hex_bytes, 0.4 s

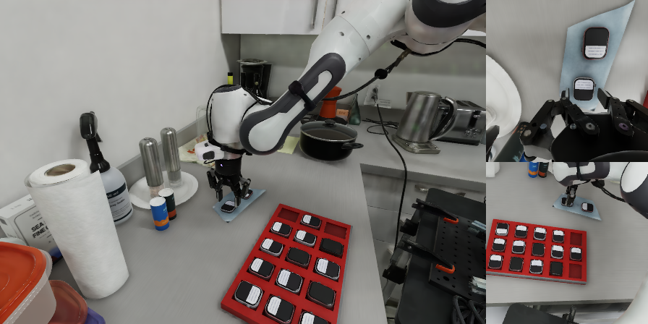R -38 453 582, -1 100 1, 89 1 -45, 56. Camera 483, 1 48 88, 100 -2 0

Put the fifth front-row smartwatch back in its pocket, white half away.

7FC7F46078008008005DC
